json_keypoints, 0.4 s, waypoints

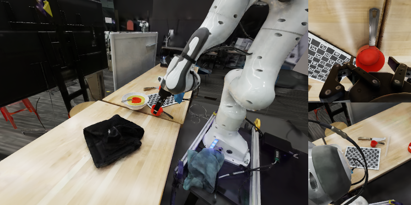R 368 49 33, 25 8 -97, -26 97 1, 89. Camera 32 588 474, 48 -71 -52, -80 -60 8
{"arm": {"points": [338.5, 39.6, 148.8, 382.7, -3.7, 32.3, 354.1, 101.8, 33.5]}}

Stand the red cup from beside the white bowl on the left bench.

{"arm": {"points": [344.2, 38.7, 141.1, 388.3, -3.2, 25.1, 360.6, 98.1, 25.5]}}
